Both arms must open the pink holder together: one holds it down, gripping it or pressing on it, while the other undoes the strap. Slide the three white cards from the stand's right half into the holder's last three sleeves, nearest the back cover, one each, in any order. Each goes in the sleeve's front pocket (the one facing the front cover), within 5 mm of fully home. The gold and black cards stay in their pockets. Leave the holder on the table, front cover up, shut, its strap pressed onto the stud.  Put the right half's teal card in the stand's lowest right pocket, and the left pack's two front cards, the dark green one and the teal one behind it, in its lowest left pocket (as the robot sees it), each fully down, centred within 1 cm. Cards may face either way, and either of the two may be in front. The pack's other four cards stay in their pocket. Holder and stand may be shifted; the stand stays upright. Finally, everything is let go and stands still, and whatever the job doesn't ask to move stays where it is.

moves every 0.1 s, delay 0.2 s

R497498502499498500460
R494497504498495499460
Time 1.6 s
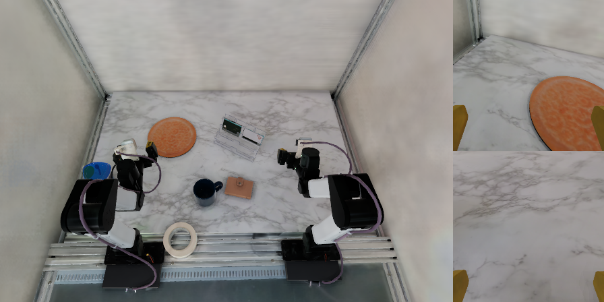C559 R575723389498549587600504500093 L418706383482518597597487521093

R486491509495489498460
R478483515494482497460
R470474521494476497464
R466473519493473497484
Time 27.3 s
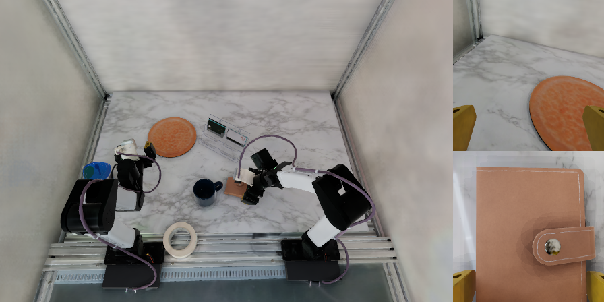C559 R524738350455589510521499598078 L418706383482518597597487521078

R500498501500500500495 L500500500500500500495
R499498501500500500495 L500500500500500500495
R499498500500499500495 L500500500500500500495
R500499500500500500495 L500500500500500500495
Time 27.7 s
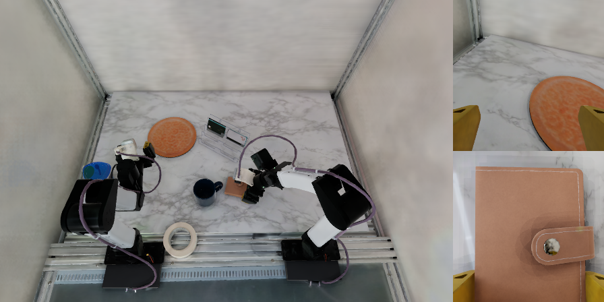C559 R524738350455589510521499598073 L418706383482518597597487521072

R499499500500500501495 L500500500500500500495
R499499501500500501508 L500500500500500500495
L500500500500500500495
L500500500500500500495
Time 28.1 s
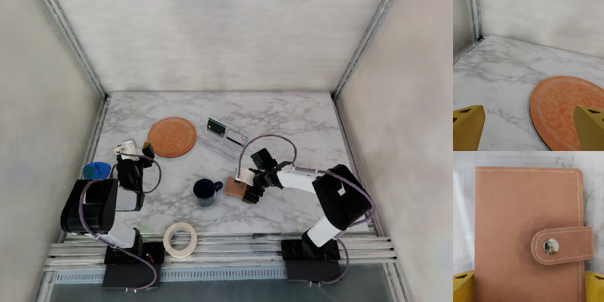C559 R524738350455589510521500598072 L418706383482518597597487521065

L500500500500500500495
L500500500500500500495
L500500500500500500495
L500500500500500500495
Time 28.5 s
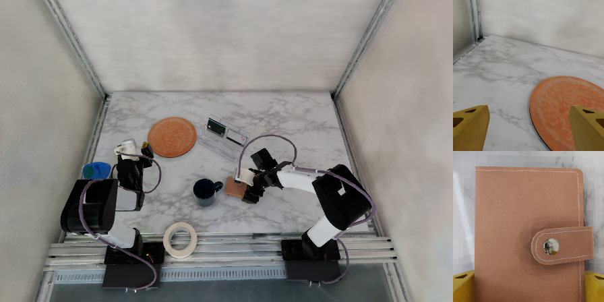C559 R524738350455589510521500598072 L418706383482518597597487521057

L500500500500500500495
L500500500500500500495
L500500500500500500495
L500500500500500500495
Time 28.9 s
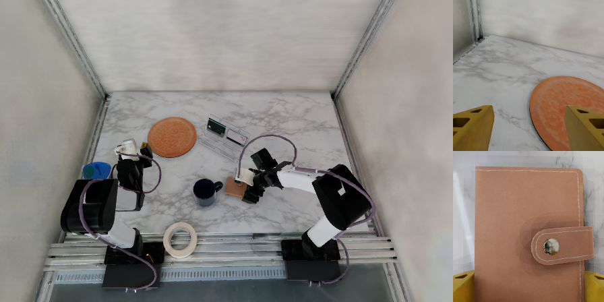C559 R524738350455589510521499598072 L418706383482518597597487521050

L500500500500500500495
L500500500500500500495
L500500500500500500495
L500500500500500500495
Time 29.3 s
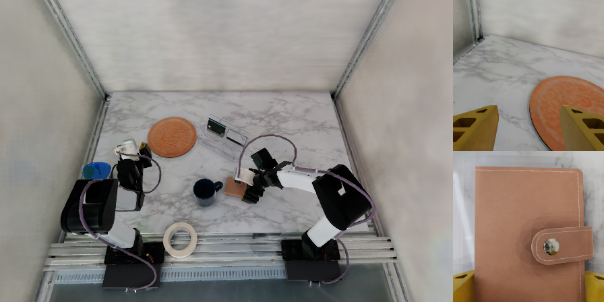C559 R523738350455589510521500598072 L418706383482518597597487521043

L500500500500500500495
L500500500500500500495
L500500500500500500495
L500500500500500500495
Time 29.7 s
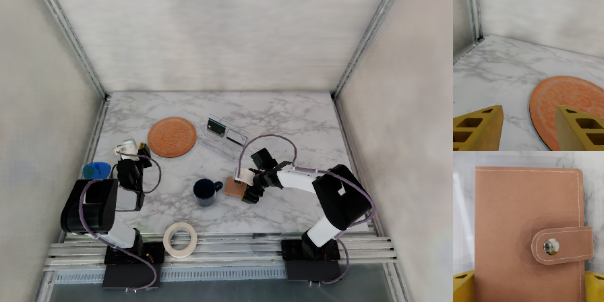C559 R523737350455589510521500598072 L418706383482518597597487521036

L500500500500500500495
L500500500500500500495
L500500500500500500495
L500500500500500500495
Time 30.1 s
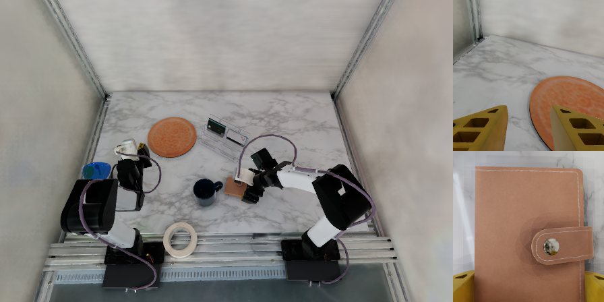C559 R523737350455589510521500598072 L418706383482518597597487521029

L500500500500500500495
L500500500500500500495
L500500500500500500495
L500500500500500500495
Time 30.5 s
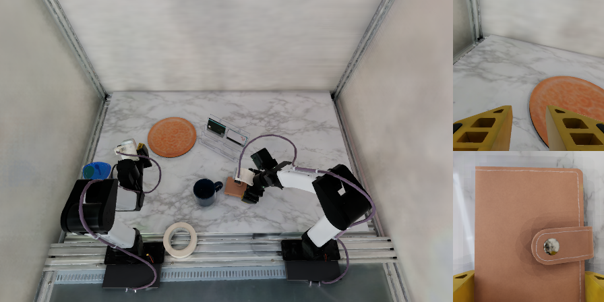C559 R523737350455589510521500598072 L418706383482518597597487521022

R501494500 L506498496498502499495
R502488499 L513497491496503499495
R504488497 L523494483493506498495
R506490495 L533493476491508497495
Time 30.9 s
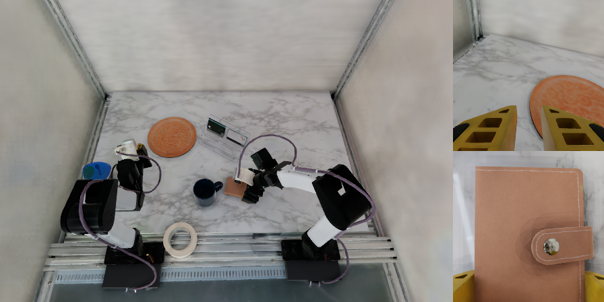C559 R523737350455589510521500598072 L418706383482519597597487520016

R508492494 L534501472486508496495
R509494493501504500500 L533512469482508497495
R511496492500507499500 L530519468478506498495
R513498490500510499500 L530517469478506498500
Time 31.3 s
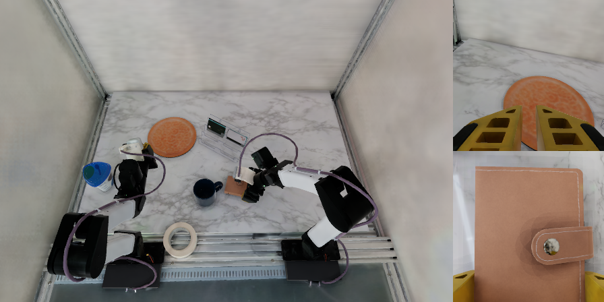C559 R523735351454588511521499598072 L431697377496521598598483507004

R513502491499509498500 L520511478483503499500
R514503492499512498500 L518505479485502499500
R513503495500516498500 L521503477485503499500
R514502495501519498500 L528497473486505498500
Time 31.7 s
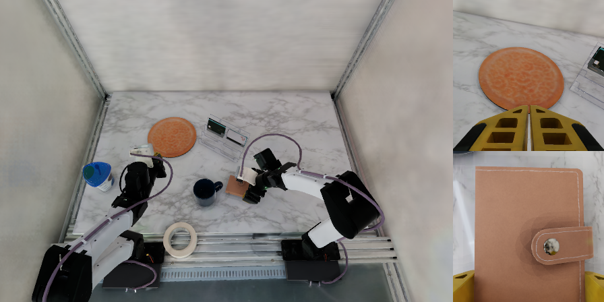C559 R525734349454588512527501596072 L441700370506535593598481501000

R511501497502516498500 L519494479490502498500
R511501498503516498500 L517496479489501498500
R511501499503518498500 L519498477488502499500
R513501498503520498500 L527494473488504498500
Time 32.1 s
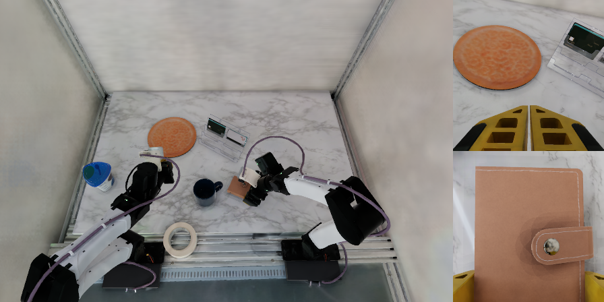C559 R527734347456588517541503591072 L452700362516547587597478494000

R511501500503516498500 L518492480491502498500
R512500501503517498500 L516494480491501498500
R512501500503519498500 L518497478490502498500
R514501498503520498500 L526496474489504498500
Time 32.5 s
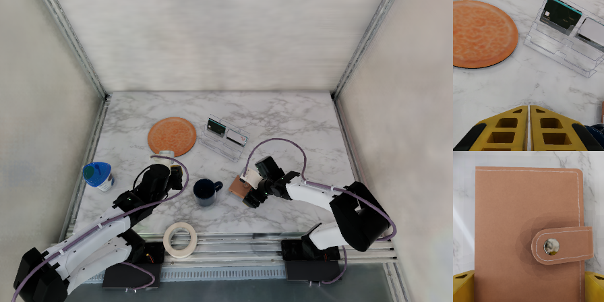C559 R528734346460589522553503585072 L462699356525556579596474488000

R513501500503517498500 L519497481491502499500
R514501502504518498500 L518500482491501500500
R514501501504519498500 L520502481490502499500
R515501499504521498500 L528501476489504499500
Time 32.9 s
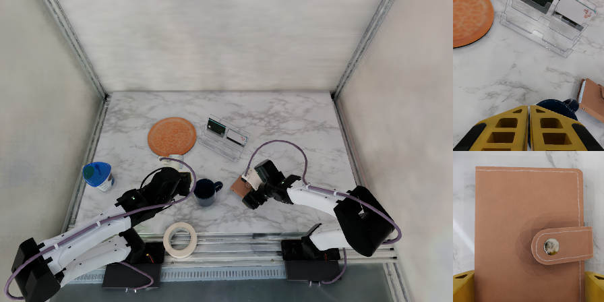C559 R530734345463589527565503576072 L472699348533562571594470483000

R513500501504518498500 L520499483492502499500
R515501502504519498500 L521501482491503498500
R516501501504520498500 L523504481490504498500
R518502499503521497500 L531506475488507497500
